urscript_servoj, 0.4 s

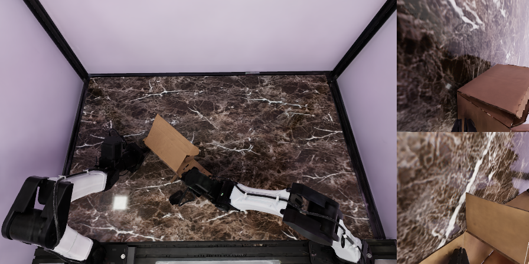R joints 70 133 84 7 13 -79, 273 114 14, 50 56 -67, 45 49 75, 2. L joints -11 101 35 21 21 -68, 366 261 26, 56 -49 -66, 49 -45 75, 1. Camera 40 58 908, 42 0 -91, -1 -100 -1
servoj([1.2164, 2.3273, 1.4616, 0.1153, 0.2252, -1.3713]) # right
rq_move(249) # right
servoj([-0.1995, 1.7693, 0.6106, 0.3671, 0.3747, -1.1895]) # left
rq_move(251) # left

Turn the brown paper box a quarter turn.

servoj([1.2286, 2.3344, 1.4805, 0.0511, 0.2530, -1.3292]) # right
rq_move(247) # right
servoj([-0.2013, 1.7928, 0.6430, 0.3459, 0.4313, -1.1669]) # left
rq_move(252) # left
